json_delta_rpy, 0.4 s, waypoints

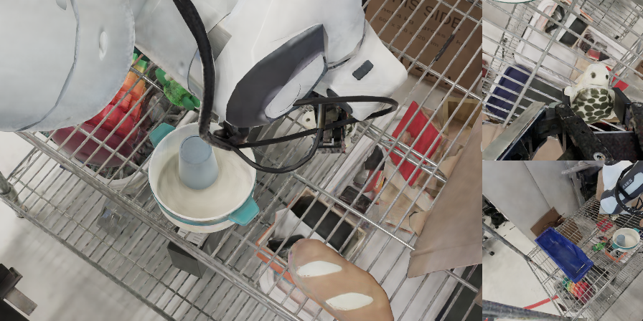R 730 -64 68, 14 -13 -98, 82 57 4, 48. Camera 323 -244 912, 32 26 -91, 62 -78 0

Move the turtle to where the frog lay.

{"arm": {"position": {"x": 63.8, "y": -12.7, "z": -22.6}, "rotation": {"roll": -1.2, "pitch": -1.2, "yaw": 9.1}, "grip": 0.09}}
